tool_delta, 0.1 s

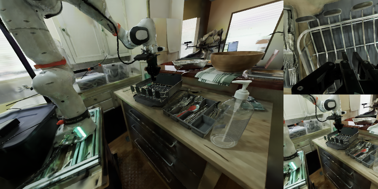R 67 193 644, 6 100 -2, -58 5 81, 13. Camera 383, -5 43 90, 99 11 0

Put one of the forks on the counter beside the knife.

R479414508497495497501
